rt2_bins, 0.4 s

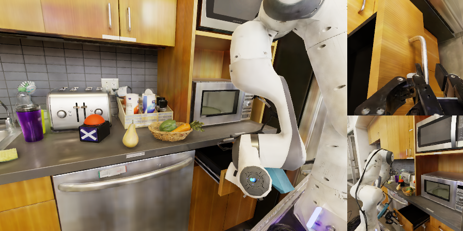R 227 -36 50, 33 -76 -56, -73 17 -66, 26. Camera -36 607 500, 76 -59 -28, -60 -80 4

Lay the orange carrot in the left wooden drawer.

0 118 160 146 126 128 128 179
